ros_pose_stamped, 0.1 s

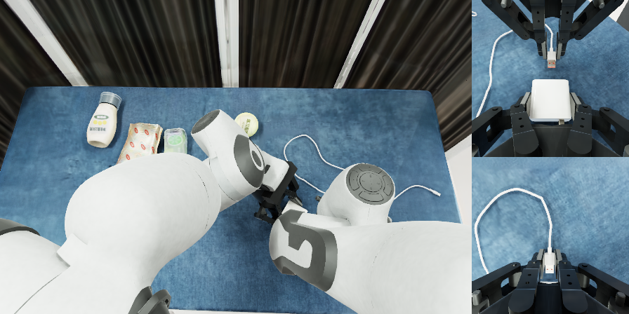R 404 -226 35, -1 0 -100, -85 52 1, 13. L 450 -155 26, -35 -56 -75, -85 52 0, 47. Camera 245 -43 843, 39 2 -92, 0 -100 -2
right_pose: {position: {x: 0.4045, y: -0.2263, z: 0.0351}, orientation: {x: 0.489, y: -0.872, z: -0.002, w: 0.004}}
right_gripper: {position: 0.0130}
left_pose: {position: {x: 0.4499, y: -0.1551, z: 0.0259}, orientation: {x: 0.456, y: -0.817, z: 0.173, w: 0.308}}
left_gripper: {position: 0.0469}

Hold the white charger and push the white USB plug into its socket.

right_pose: {position: {x: 0.4090, y: -0.2216, z: 0.0341}, orientation: {x: 0.488, y: -0.873, z: -0.002, w: 0.004}}
right_gripper: {position: 0.0003}
left_gripper: {position: 0.0071}
